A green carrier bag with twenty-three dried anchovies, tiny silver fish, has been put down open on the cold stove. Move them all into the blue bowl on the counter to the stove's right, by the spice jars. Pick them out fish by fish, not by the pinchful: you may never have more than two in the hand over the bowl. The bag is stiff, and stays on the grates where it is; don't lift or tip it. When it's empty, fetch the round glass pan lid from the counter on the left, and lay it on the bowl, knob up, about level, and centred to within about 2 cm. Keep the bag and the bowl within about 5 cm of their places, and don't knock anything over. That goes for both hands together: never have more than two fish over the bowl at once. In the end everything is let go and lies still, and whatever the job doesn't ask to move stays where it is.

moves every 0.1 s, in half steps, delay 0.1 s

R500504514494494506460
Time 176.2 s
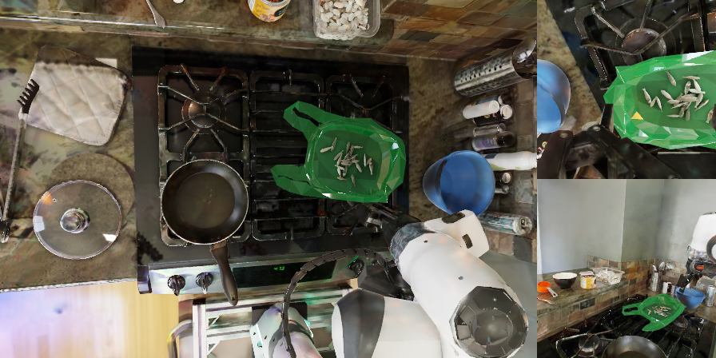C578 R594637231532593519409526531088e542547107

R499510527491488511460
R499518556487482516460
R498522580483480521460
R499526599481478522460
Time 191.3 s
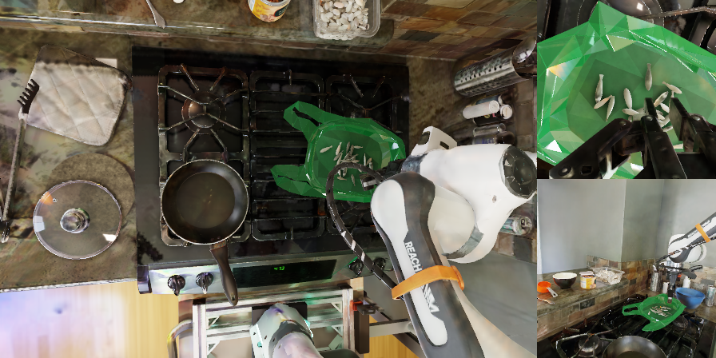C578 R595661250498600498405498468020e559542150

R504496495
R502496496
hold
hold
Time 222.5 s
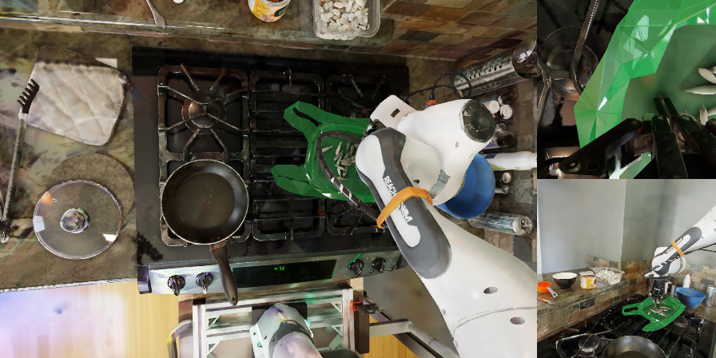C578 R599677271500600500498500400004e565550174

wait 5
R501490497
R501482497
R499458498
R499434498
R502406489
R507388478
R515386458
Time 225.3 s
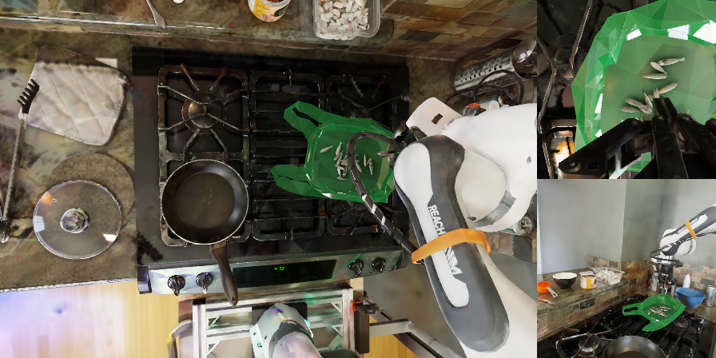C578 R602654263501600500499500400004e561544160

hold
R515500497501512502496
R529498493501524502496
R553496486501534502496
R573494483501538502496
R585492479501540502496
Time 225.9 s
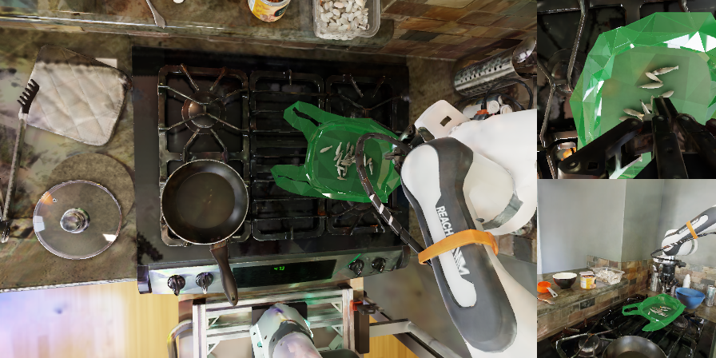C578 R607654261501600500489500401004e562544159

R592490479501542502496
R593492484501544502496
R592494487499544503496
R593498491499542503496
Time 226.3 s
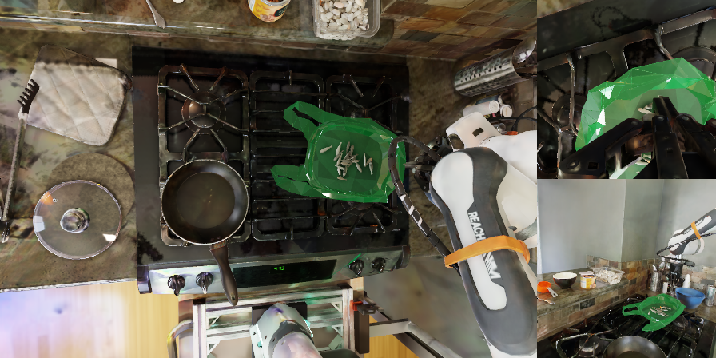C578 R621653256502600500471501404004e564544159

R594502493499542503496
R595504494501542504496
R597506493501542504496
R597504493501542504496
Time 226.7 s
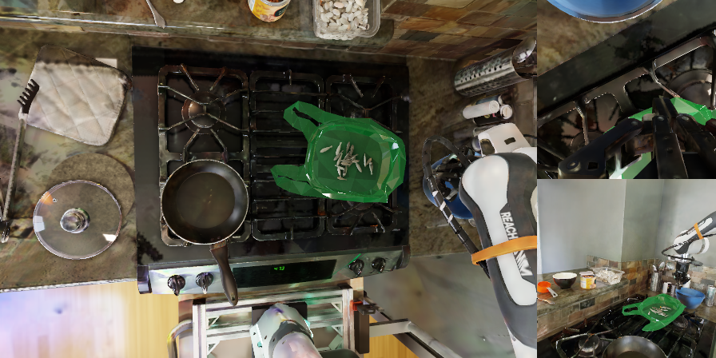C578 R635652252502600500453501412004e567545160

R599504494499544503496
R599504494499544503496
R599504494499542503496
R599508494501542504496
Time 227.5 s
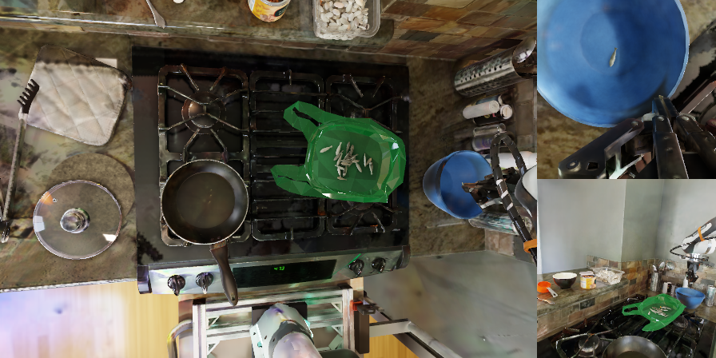C578 R662652243501600500423501436004e577550166

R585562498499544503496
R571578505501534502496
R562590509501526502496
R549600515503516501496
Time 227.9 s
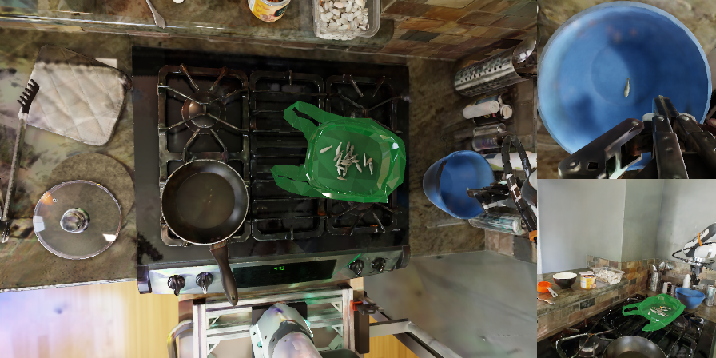C578 R672660240500600498413499451004e582554171

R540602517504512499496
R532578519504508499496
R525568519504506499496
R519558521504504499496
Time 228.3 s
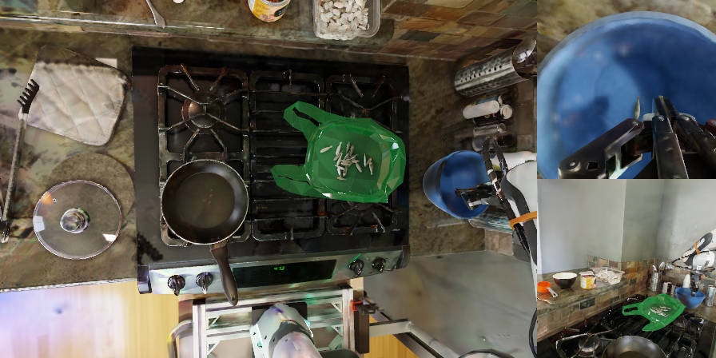C578 R675673239499600497411498455004e587559176

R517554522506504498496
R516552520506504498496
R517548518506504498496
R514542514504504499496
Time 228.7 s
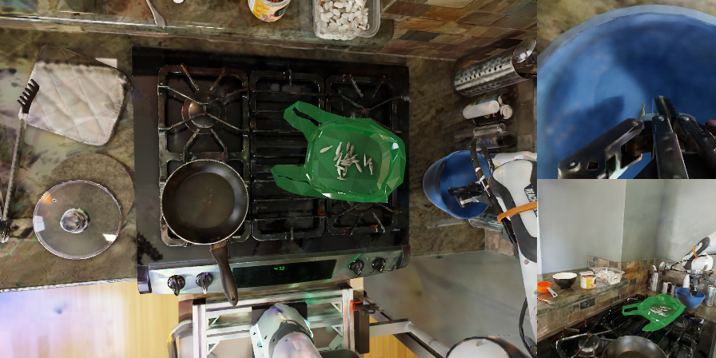C578 R676679240500600497411499455004e589561178

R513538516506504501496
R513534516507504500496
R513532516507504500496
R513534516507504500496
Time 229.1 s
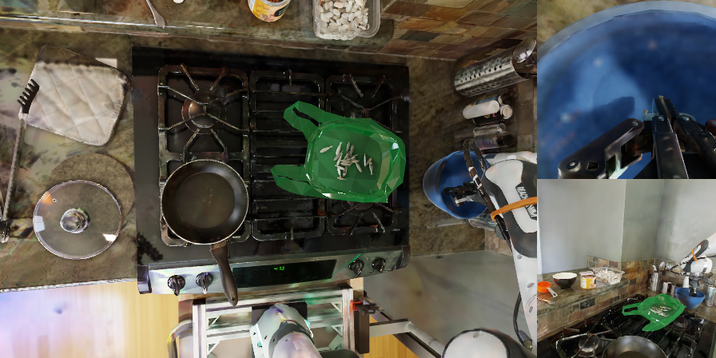C578 R676683240500600497411498455004e590563179

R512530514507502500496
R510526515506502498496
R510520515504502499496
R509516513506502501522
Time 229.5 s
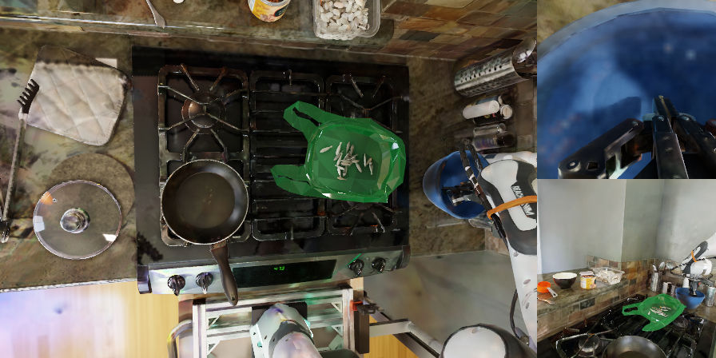C578 R676685240500600497411499455004e590564180

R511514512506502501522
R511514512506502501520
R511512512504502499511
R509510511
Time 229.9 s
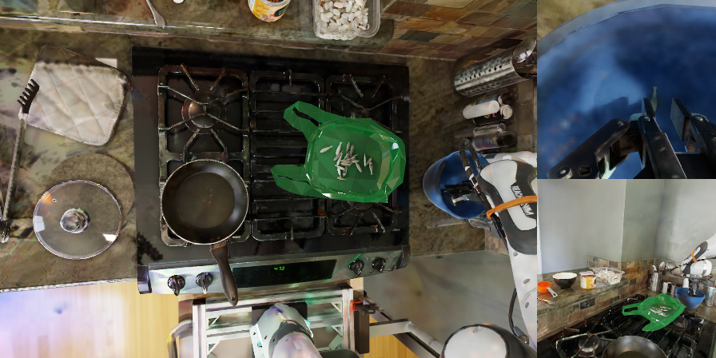C578 R677686240500600498410499456024e591564180

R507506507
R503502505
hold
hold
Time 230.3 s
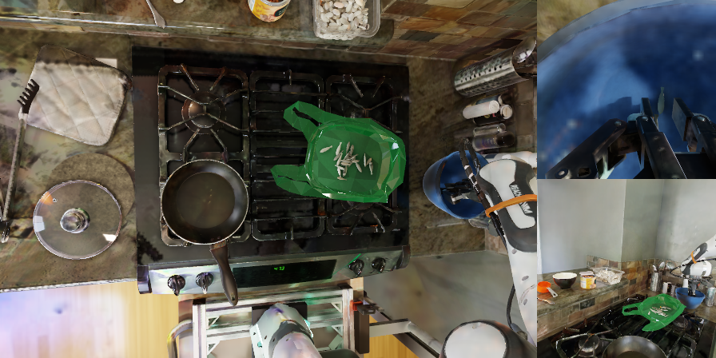C578 R678688241500600500410500456026e592565180

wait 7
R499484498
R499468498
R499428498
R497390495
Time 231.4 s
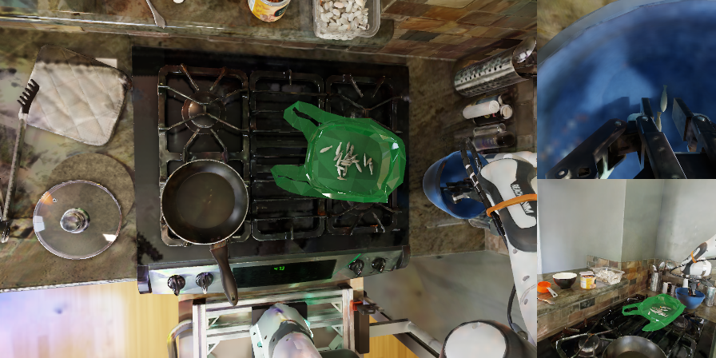C578 R678686242500600500410500456026e592565180

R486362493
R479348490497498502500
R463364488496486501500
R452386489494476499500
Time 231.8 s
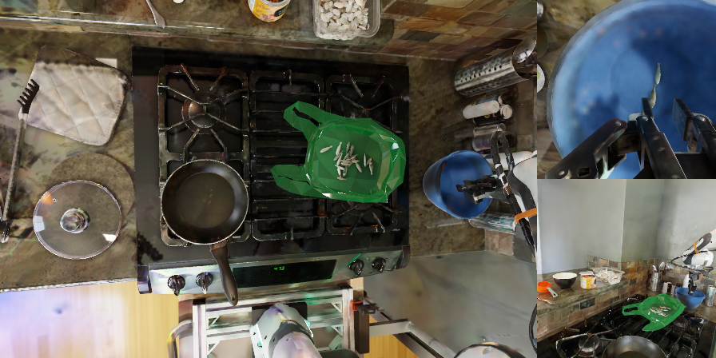C578 R678669244500600503411501455026e588560176

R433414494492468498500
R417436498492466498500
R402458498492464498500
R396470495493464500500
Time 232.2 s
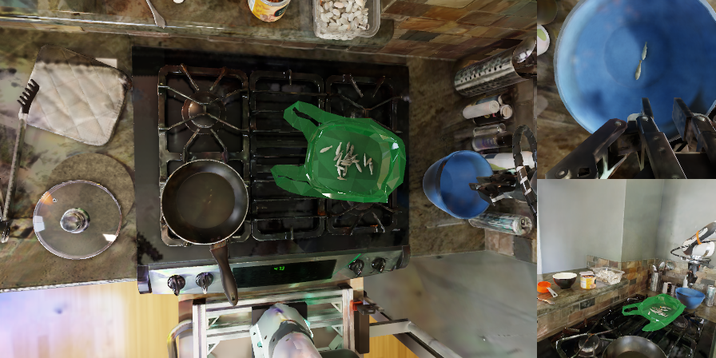C578 R670655247500600503418502442026e583554171

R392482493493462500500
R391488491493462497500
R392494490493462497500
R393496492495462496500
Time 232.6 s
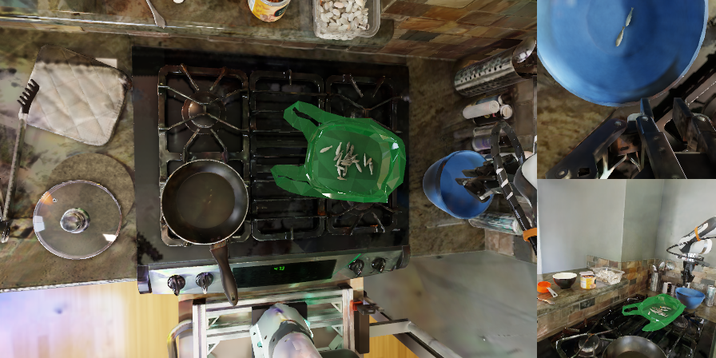C578 R656653251498600502430500428026e577550167

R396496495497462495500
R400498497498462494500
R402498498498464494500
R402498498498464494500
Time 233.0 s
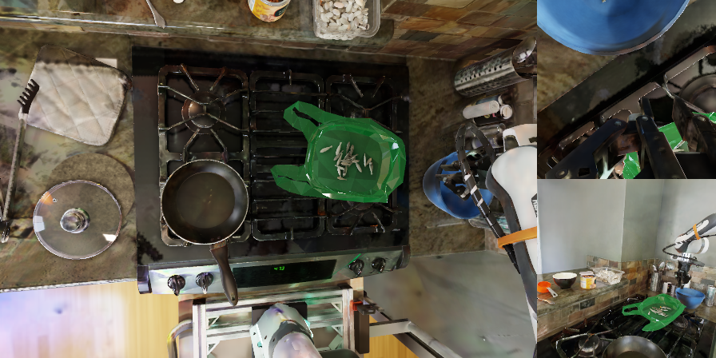C578 R640652253497600501445499416026e571547164

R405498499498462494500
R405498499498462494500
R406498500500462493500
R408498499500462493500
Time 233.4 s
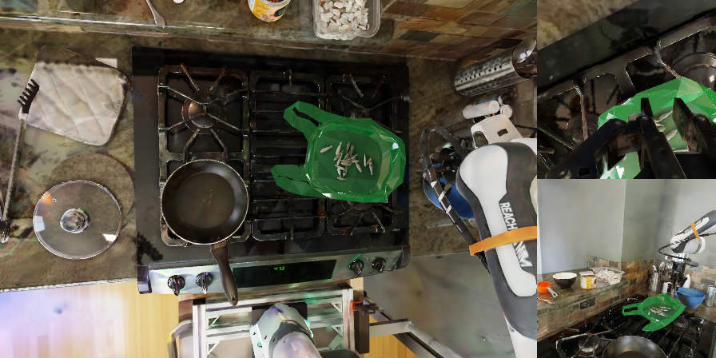C578 R625653256497600500462499408026e567545161

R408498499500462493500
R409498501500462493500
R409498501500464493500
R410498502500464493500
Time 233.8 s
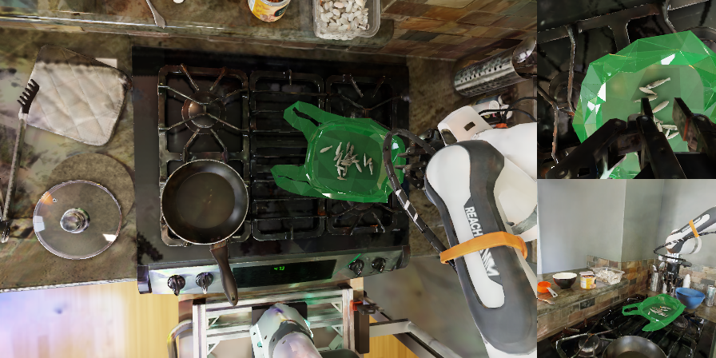C578 R611653260497600500480500402026e563544159

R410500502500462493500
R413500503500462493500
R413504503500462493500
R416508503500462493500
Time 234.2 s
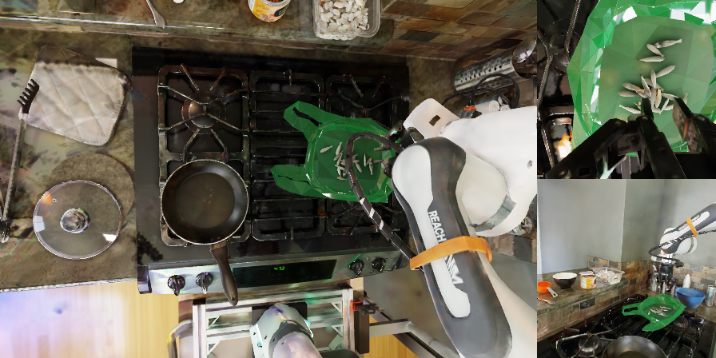C578 R596653263497600500499500400026e560543158

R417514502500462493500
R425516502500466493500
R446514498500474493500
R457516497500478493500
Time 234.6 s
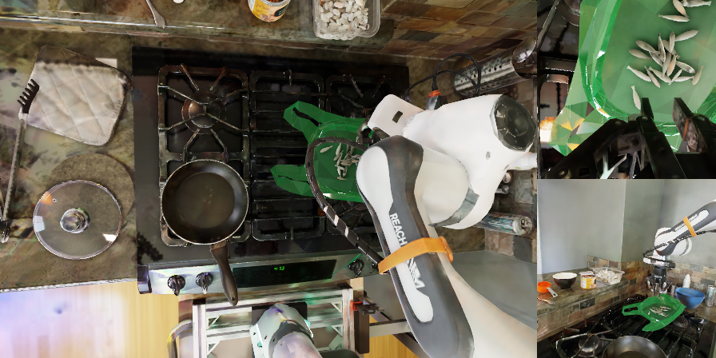C578 R582655265497600500516500401026e557543158

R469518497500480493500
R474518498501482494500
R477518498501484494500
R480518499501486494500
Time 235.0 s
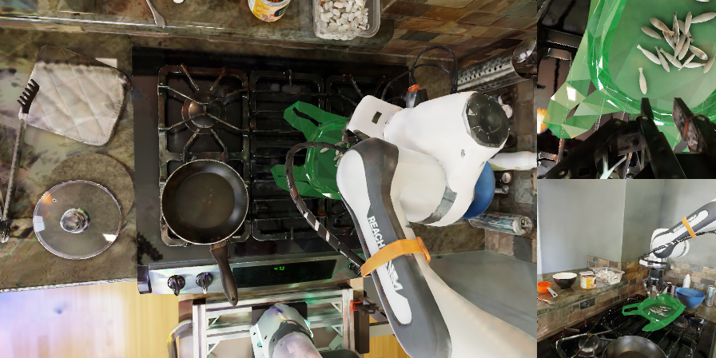C578 R576656266498600500526500403026e556543158

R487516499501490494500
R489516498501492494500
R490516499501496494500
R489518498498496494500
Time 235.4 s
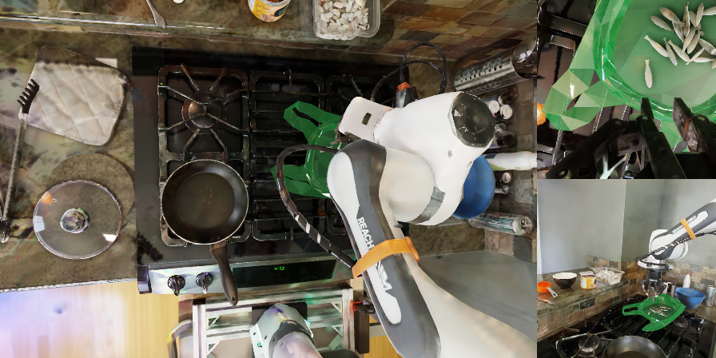C578 R573658266498600500530501405026e556543158

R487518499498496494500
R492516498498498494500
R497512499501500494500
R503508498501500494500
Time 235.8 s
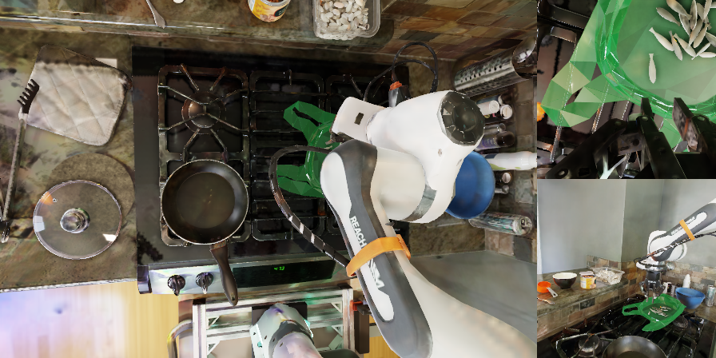C578 R570659267497600500532501405026e556543159

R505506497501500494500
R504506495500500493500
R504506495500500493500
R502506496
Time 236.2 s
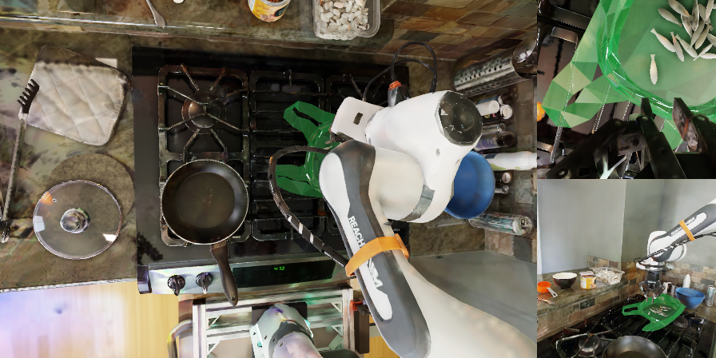C578 R571660267498600500532501405026e556543159

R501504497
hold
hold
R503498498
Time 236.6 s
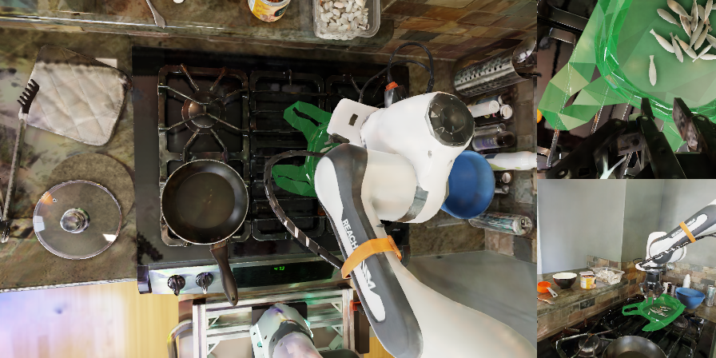C578 R571661267500600500532500405026e556543159

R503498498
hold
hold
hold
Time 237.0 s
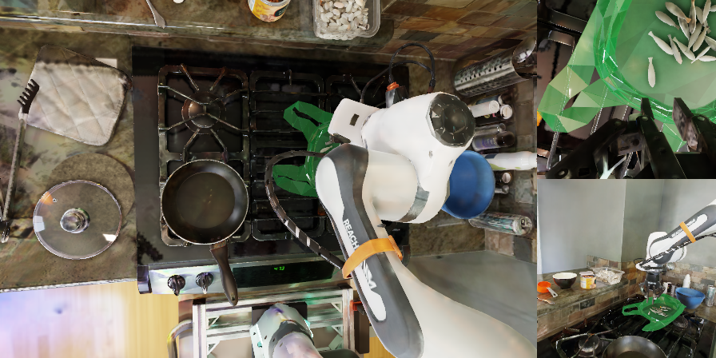C578 R571661267501600500532500405026e556544160

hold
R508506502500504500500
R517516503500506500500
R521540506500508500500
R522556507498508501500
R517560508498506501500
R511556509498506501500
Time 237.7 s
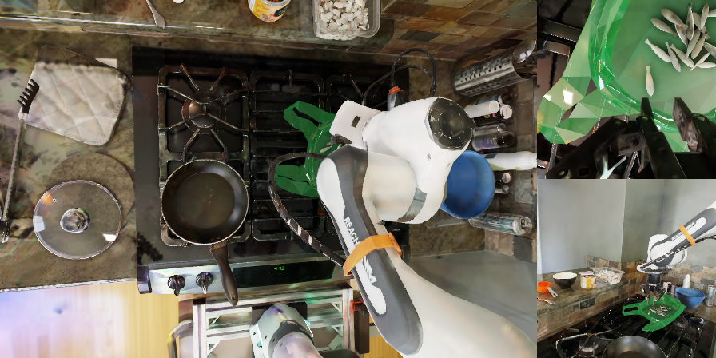C578 R573664266501600500528500404026e557544161

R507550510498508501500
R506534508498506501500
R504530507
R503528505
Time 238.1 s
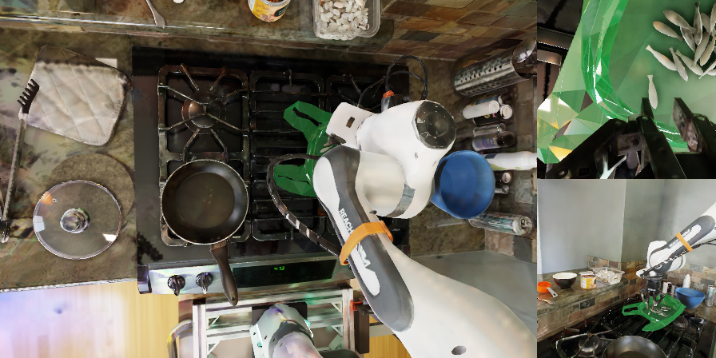C578 R574671267500600500526500403026e558545165

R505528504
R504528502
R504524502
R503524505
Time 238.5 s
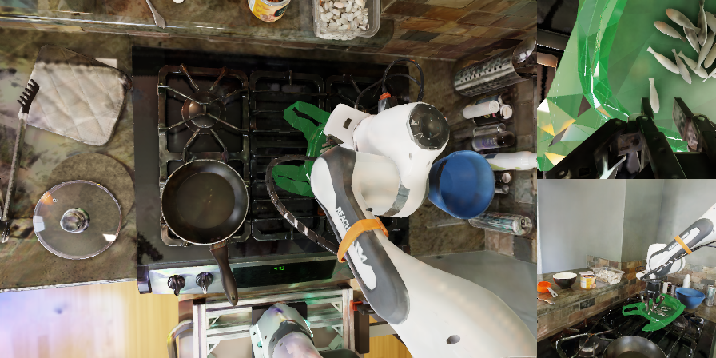C578 R574674267500600500525500403026e558546166

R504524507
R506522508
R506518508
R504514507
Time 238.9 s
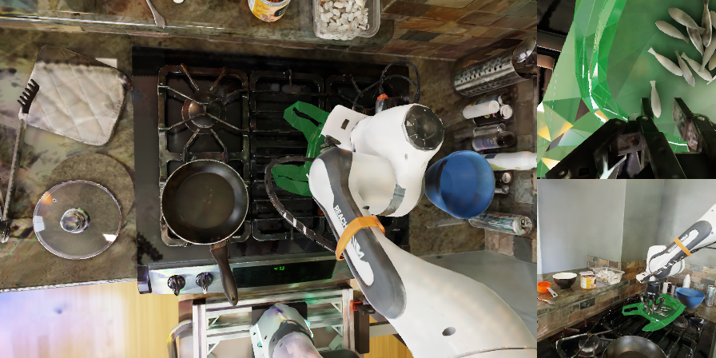C578 R574676267500600500525500403026e559546167

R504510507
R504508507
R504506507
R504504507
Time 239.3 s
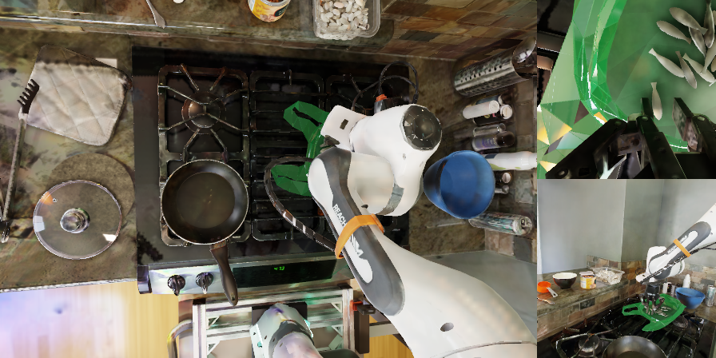C578 R574677267500600500525500403026e559547168

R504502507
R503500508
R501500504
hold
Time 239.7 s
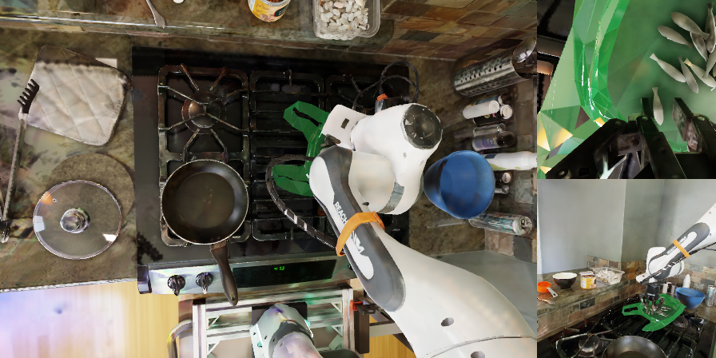C578 R575677267500600500525500403026e559547169

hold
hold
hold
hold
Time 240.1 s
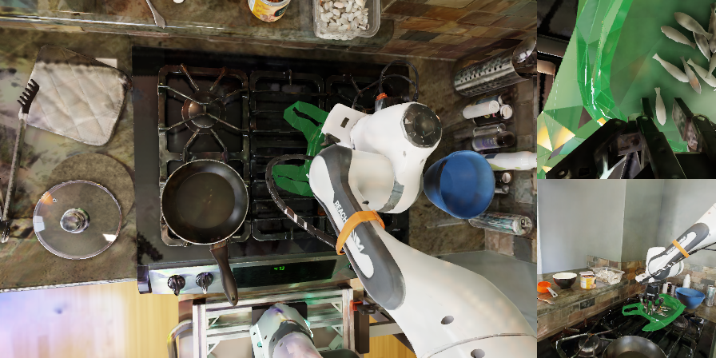C578 R575677268500600500525500403026e559547169

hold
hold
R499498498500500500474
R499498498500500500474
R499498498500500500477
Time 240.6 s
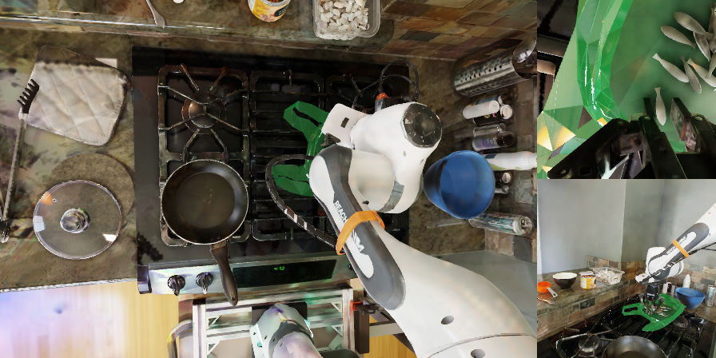C578 R575677268500600500525500403018e559547169

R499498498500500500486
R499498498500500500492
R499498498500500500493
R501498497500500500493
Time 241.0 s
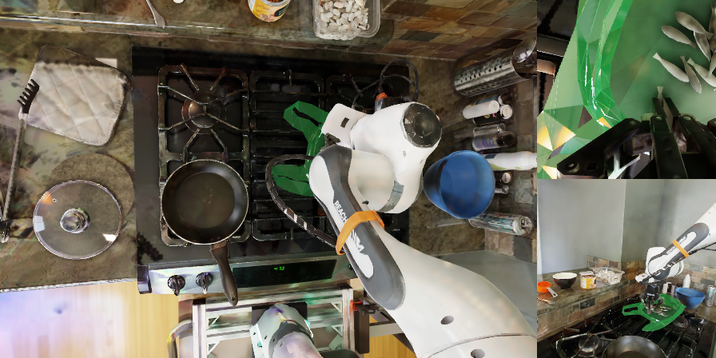C578 R575677268500600500525500403007e559547169

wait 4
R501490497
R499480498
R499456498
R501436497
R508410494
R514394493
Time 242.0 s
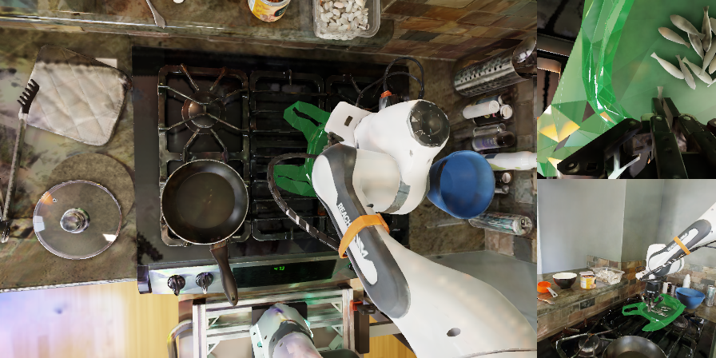C578 R575672268501600500525500403007e559546166

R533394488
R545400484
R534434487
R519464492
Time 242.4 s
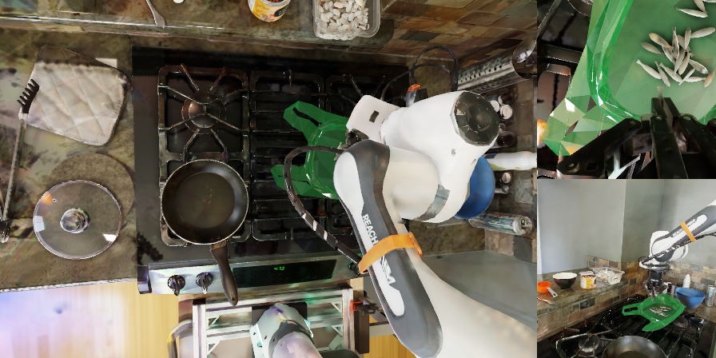C578 R581657267503600500524499403007e557544159

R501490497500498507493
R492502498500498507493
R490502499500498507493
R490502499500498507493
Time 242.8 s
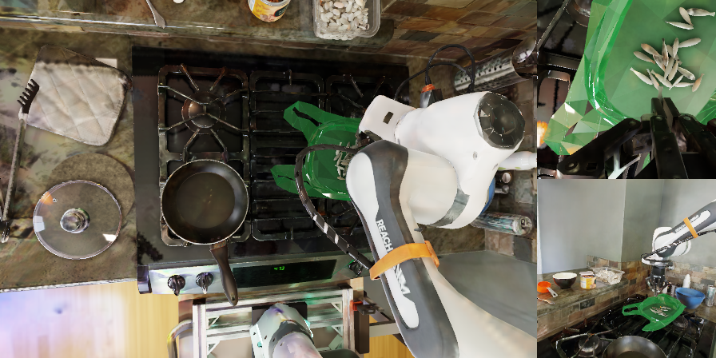C578 R583654266503600500523500403007e557543157

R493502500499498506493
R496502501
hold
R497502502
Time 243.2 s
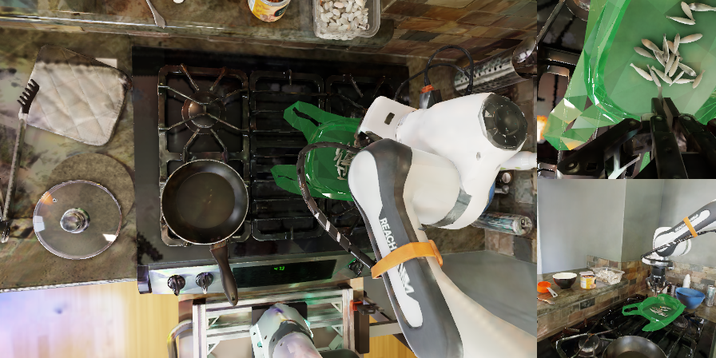C578 R582654265500600500524500403007e557543157

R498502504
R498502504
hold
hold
